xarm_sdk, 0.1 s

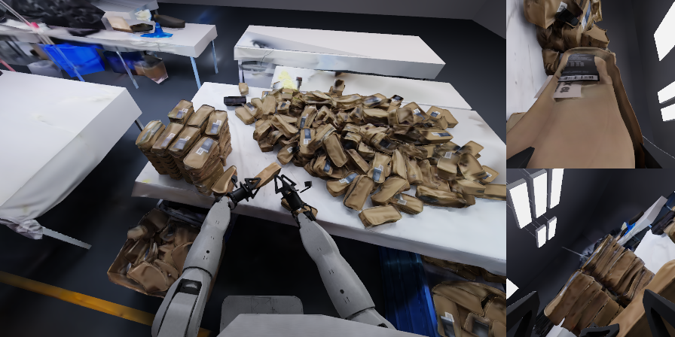R 602 -59 267, 83 48 29, 51 -42 -75, 89. L 634 33 163, 58 -81 -1, 1 -1 100, 61. Base. Camera 161 59 926, 60 0 -80, 1 -100 0
right.set_servo_cartesian([601.5, -58.5, 267.0, -68.7, -36.1, -72.9])
right.set_gripper_position(844)
left.set_servo_cartesian([634.2, 32.8, 163.0, 90.4, 0.1, 35.6])
left.set_gripper_position(575)
base.move(0.0, 0.0, 0.0)

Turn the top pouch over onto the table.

right.set_servo_cartesian([605.1, -54.4, 250.8, -72.7, -26.9, -72.4])
right.set_gripper_position(850)
left.set_servo_cartesian([634.2, 32.8, 162.9, 90.6, 0.0, 35.6])
left.set_gripper_position(193)
